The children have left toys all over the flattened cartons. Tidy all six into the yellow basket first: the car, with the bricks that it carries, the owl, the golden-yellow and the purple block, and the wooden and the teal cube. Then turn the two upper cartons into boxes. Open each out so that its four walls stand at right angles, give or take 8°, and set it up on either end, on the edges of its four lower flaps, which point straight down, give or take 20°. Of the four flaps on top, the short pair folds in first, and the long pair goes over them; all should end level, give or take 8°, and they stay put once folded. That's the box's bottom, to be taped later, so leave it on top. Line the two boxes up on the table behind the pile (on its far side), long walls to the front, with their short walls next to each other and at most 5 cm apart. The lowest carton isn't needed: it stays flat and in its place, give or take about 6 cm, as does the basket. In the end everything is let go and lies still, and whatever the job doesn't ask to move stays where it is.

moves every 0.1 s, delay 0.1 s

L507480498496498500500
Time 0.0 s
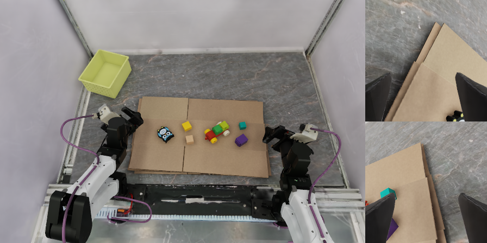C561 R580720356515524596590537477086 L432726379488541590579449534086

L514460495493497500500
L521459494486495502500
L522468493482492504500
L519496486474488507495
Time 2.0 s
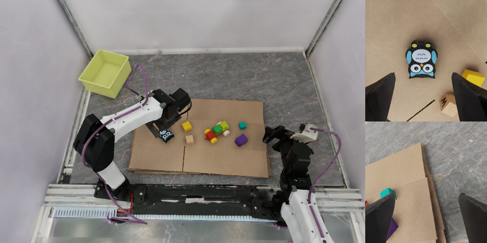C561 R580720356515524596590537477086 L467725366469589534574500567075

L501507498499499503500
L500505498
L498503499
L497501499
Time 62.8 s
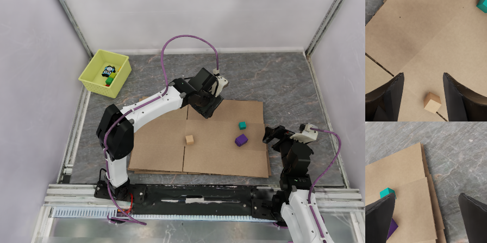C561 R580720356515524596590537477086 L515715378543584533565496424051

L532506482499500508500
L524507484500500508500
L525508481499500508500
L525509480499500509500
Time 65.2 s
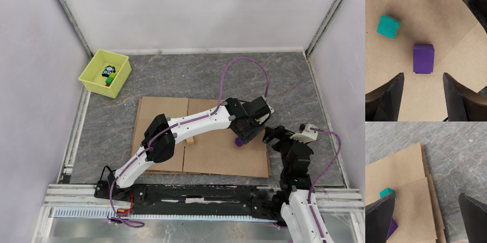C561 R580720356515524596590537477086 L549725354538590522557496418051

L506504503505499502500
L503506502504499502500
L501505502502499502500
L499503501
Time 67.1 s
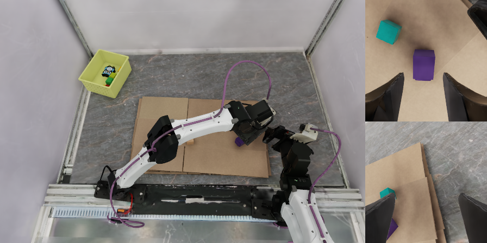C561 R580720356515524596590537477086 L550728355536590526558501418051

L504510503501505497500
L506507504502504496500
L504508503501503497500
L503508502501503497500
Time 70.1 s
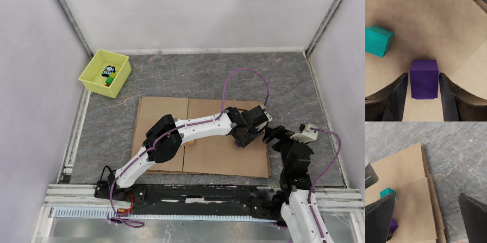C561 R580720356515524596590537477086 L550738355538589524553500415036

L500501500500500501469
L500501500500500501469
L500501500500500501469
L496476504501496500490
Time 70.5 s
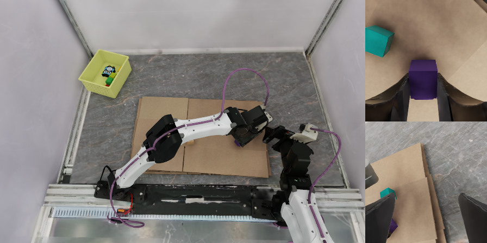C561 R580720356515524596590537477086 L550738355538589524553500415031

L492452508502492500490
L486436512503491499490
L478431514503490500490
L462449517503492503490
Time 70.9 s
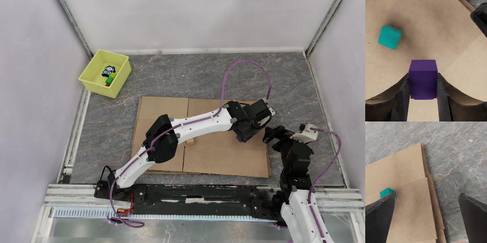C561 R580720356515524596590537477086 L550726357538588527556501417031

L453466518502493506490
L449481518502495508490
L450493522502496507490
L453501525503496505490
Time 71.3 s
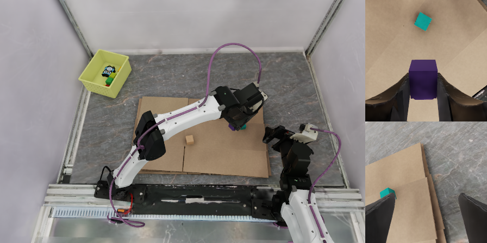C561 R580720356515524596590537477086 L540712363536588531561503421031

L458503525504496502490
L462500527504497499490
L465496527505498497490
L468496525504498497490
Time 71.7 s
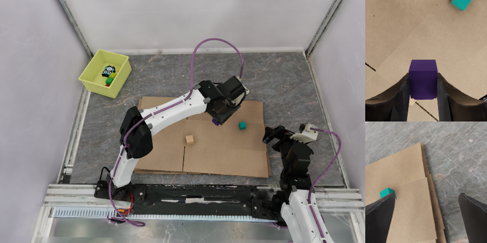C561 R580720356515524596590537477086 L524713370530590533565506424031

L467498524504498497490
L467500524503498498490
L465502523503499499490
L478502517
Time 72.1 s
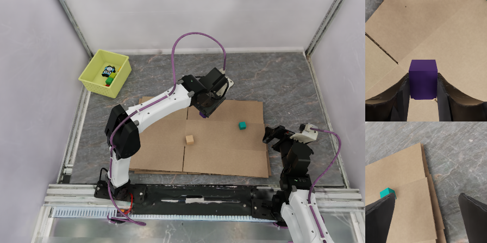C561 R580720356515524596590537477086 L513712377529588537569508428031

L477502517503500499490
L476502517503500499490
L468504520502498499490
L474502518
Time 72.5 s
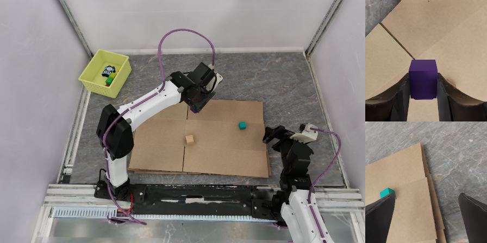C561 R580720356515524596590537477086 L504711382527588539570510430031

L474501519503499499490
L474503518503500499490
L468505519502499500490
L474504516
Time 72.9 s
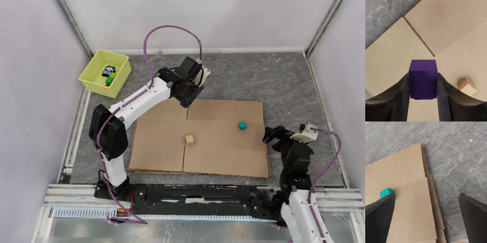C561 R580720356515524596590537477086 L492711389525587542574511433031

L474502518503499499490
L474503517503500499490
L468504520503499500490
L475503517
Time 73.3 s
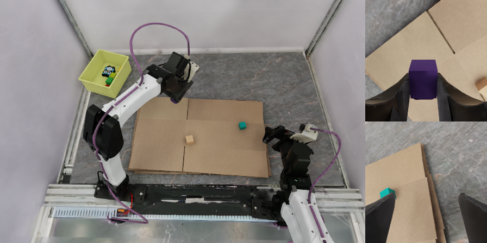C561 R580720356515524596590537477086 L482710395522587544576513437031

L475504518503500500490
L474505517502500499490
L467505521502499499490
L474504518
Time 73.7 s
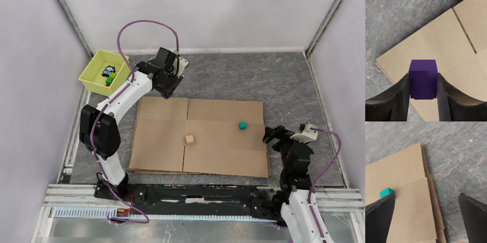C561 R580720356515524596590537477086 L472710401520586547579514440031

L476504520503500500490
L478504521503501500490
L474505527503500500490
L477505525
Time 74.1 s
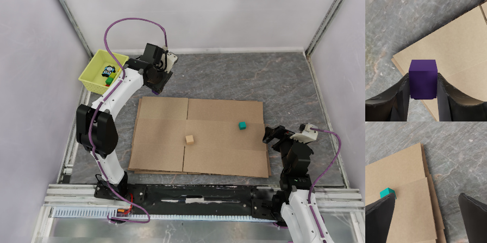C561 R580720356515524596590537477086 L462710406517586549581516443031

L476505527503499499490
L476505529503500499490
L471506532503500499490
L477507528
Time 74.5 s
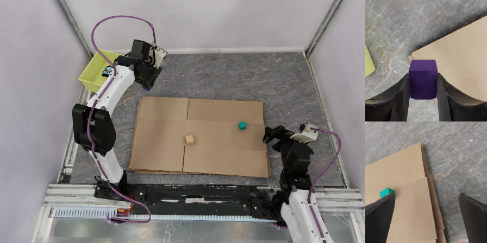C561 R580720356515524596590537477086 L452709412515585551583517447031

L477507528503500500490
L477507528503500500490
L471506532503499500490
L476506528
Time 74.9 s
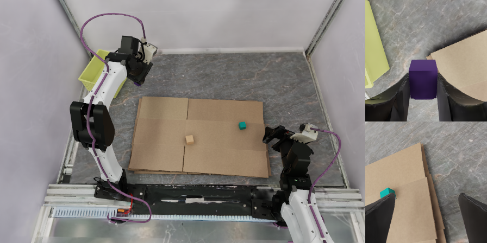C561 R580720356515524596590537477086 L442709418512584553584519450031

L474508525501499499490
L473510522500500499490
L468512523499500499490
L462513525499499500490
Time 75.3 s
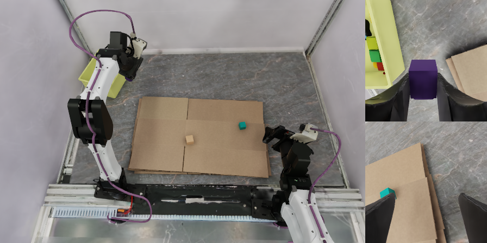C561 R580720356515524596590537477086 L432708424510583555586521454031

L462514525498498500490
L465513526499499500490
L478513519
L478513518499500499490
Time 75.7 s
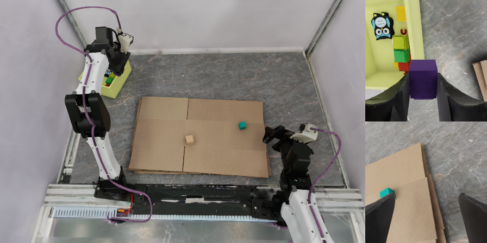C561 R580720356515524596590537477086 L418708432505582557588523459031

L475513519498500499490
L468512525499499499490
L474514519
L473517517498499499490
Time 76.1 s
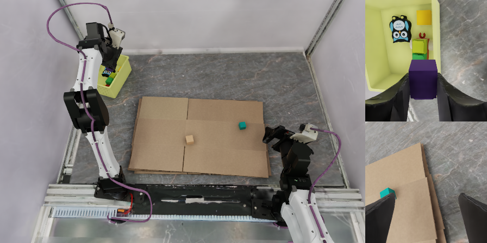C561 R580720356515524596590537477086 L411707437504581559589524462031

L474517517498500498490
L470514524499499498490
L476516518
L476528513496499498490
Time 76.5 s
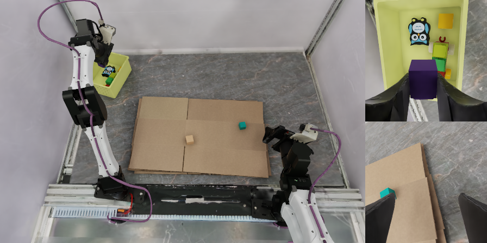C561 R580720356515524596590537477086 L399707444500579561591526466031

L479538511494500497490
L482539514494501497490
L485548512494501497490
L490556505492501497490
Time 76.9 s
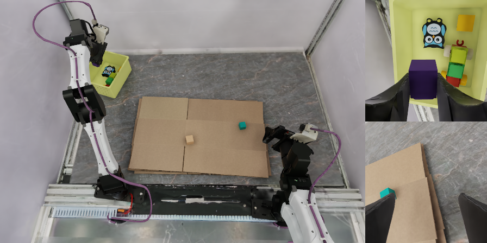C561 R580720356515524596590537477086 L391712448498580560591525468031

L496557503492502496490
L499558504493502496490
L499560504493502496490
L498557502493502496490
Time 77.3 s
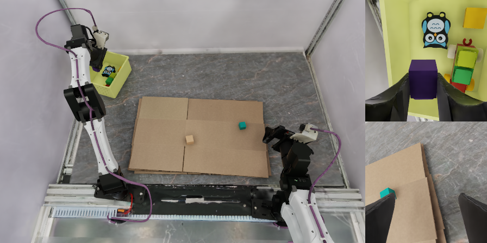C561 R580720356515524596590537477086 L389722448499584555592522467031

L498549503495502497490
L499539503496502497490
L500536503497502497490
L501534503497502497490
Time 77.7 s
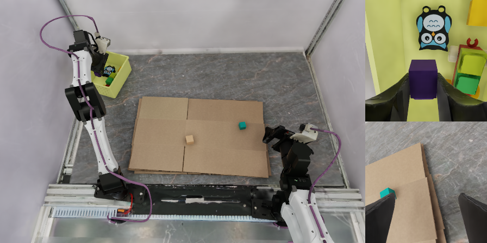C561 R580720356515524596590537477086 L388730448500586551592520466031

L501534503497502497490
L501535503497502497490
L501535502497501497490
L501534503497501497490
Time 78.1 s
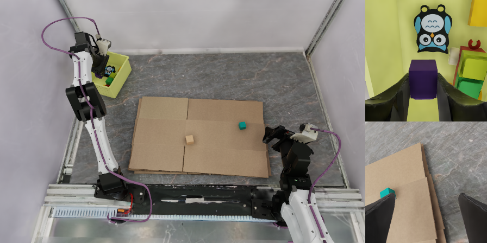C561 R580720356515524596590537477086 L388733448501587550592519466031

L500533502497501497490
L501532501497501497490
L501527502498501497490
L501523502498501498490
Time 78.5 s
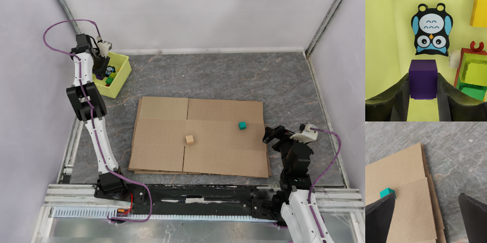C561 R580720356515524596590537477086 L387737448501587549592518466031

L501522502498501498490
L501522502498501498490
L501522502498501498490
L501518502
L501510502
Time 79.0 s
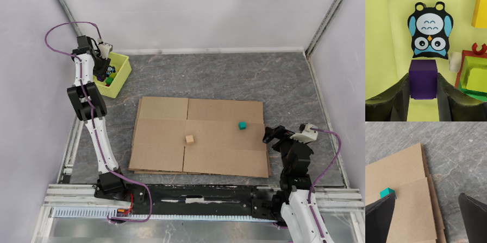C561 R580720356515524596590537477086 L388741448502588547592517465031

L500501503
L500496503
L500496502
L500496501
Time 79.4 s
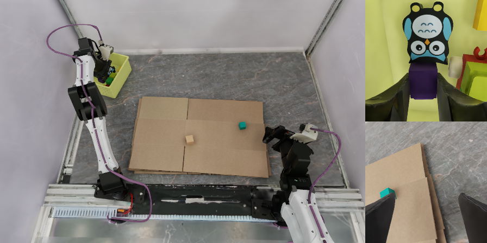C561 R580720356515524596590537477086 L388743448503589546592516464031

L500497501
L500497501
L500497501
L500497501
L500497501
L500497501
L500497501
L500497501
L500497501
L500497501
L500497501
L500497501
L500497501
L500498500
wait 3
L501499499500500500514
L500499499500500500513
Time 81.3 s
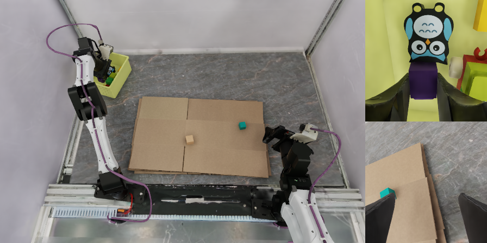C561 R580720356515524596590537477086 L388743449503588547592516464031

L500499499500500500512
hold
L501500498
L501500498
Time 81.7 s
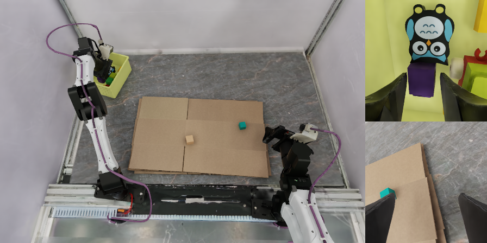C561 R580720356515524596590537477086 L388742449503588547592516465043

L501500498
L502480490500501500500
L503461482
L502440483504501501500
L500425488508500502500
L500425489509499501500
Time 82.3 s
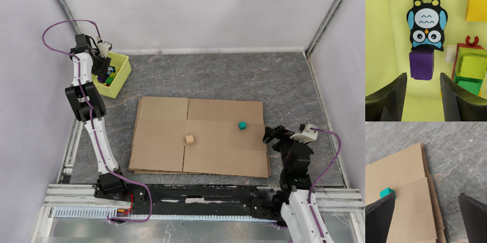C561 R580720356515524596590537477086 L388736447503588548592517464043

L500434486507499501500
L512456481504497500500
L524470477502494500500
L529481477501493499500
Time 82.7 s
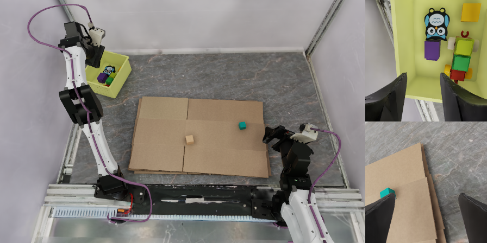C561 R580720356515524596590537477086 L388713445500581558591524466043

L533489479501492499500
L536497483501492499500
L535506477499491499500
L523506485500492499500
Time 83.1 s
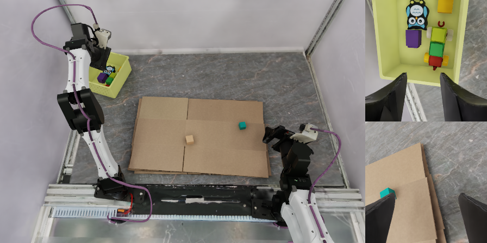C561 R580720356515524596590537477086 L400707434500582558593522469043

L520503485501491500500
L521502485502490499500
L529505478500490499500
L523503485501491499500
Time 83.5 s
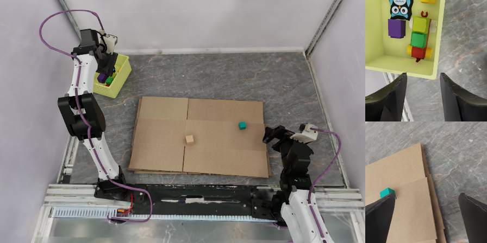C561 R580720356515524596590537477086 L407709427498583556595520474043

L525501486501492499500
L525504484501491499500
L528508476499489499500
L533508473499489499504
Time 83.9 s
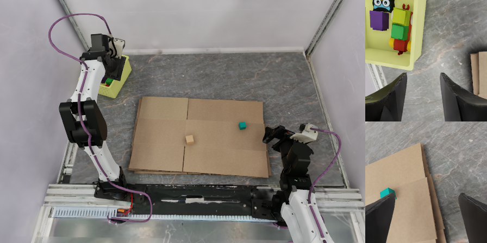C561 R580720356515524596590537477086 L417709420498583556596518477043

L535505474500489498500
L533506475500489498500
L530508473498488499500
L526510471496488499500
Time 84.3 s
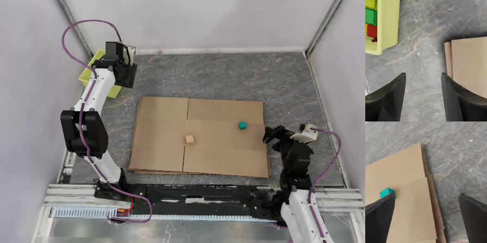C561 R580720356515524596590537477086 L428709411499583556597515480046

L526512469495488500500
L519513473494489501500
L520513471494489501500
L522513469495489501500
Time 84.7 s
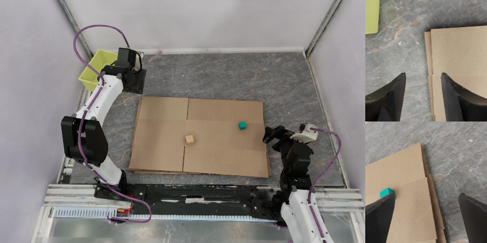C561 R580720356515524596590537477086 L439710403498584555598512486046

L525514466495489501500
L528512465495488501500
L528511466496488501500
L526512467496487501500
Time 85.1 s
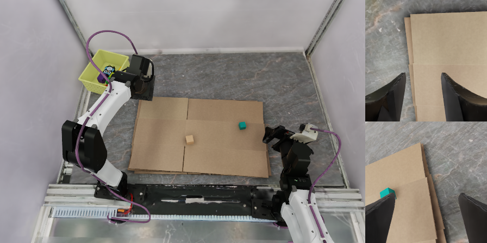C561 R580720356515524596590537477086 L448711395497585553599510489046

L524513466495486502505
L524512466496486502505
L523512467496487503500
L524512469496487503500
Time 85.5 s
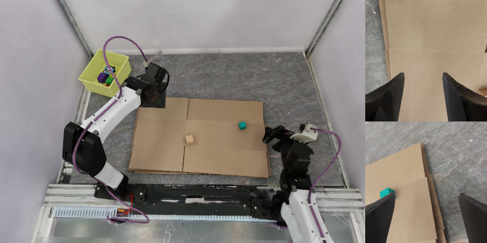C561 R580720356515524596590537477086 L460712386497586551600506494050

L525511472497486503500
L527511474497486503500
L528511475498486504500
L529511476498487504500
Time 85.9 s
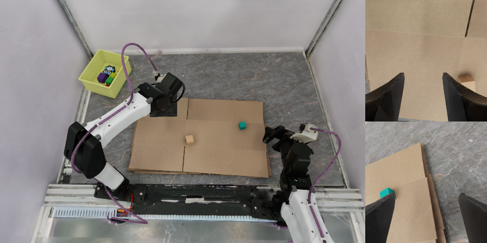C561 R580720356515524596590537477086 L472713375497587549600503500051

L528510476499487504500
L527510476499487504500
L526510478500487504500
L523511481500487505500
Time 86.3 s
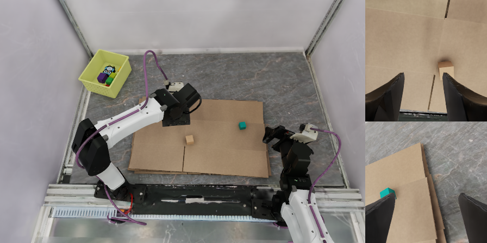C561 R580720356515524596590537477086 L484715366497588547600500506051

L515511487500489506500
L509514492501491506500
L504517497501493506500
L504518499501494506500
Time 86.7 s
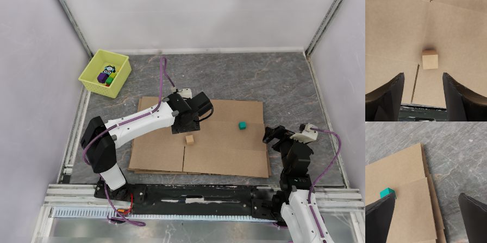C561 R580720356515524596590537477086 L491716360496589545599498512051

L503520500501496506500
L503521500501497506500
L503520500501497506500
L502522499501497506500
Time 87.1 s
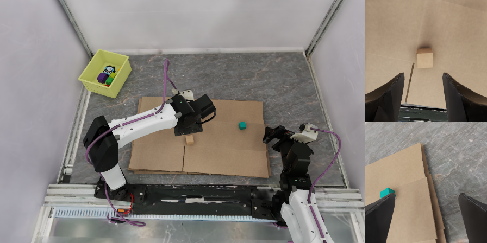C561 R580720356515524596590537477086 L493718359496589545599497514051

L501524499500497507500
L500524498500498507500
L499522499500498507500
L497520499500498507500
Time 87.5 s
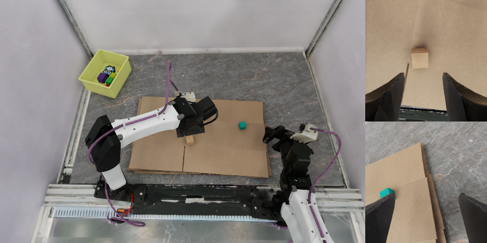C561 R580720356515524596590537477086 L495720358497589545599496514051

L496518500500498508500
L495518500500498508500
L495518500500498508500
L495517500500498508500
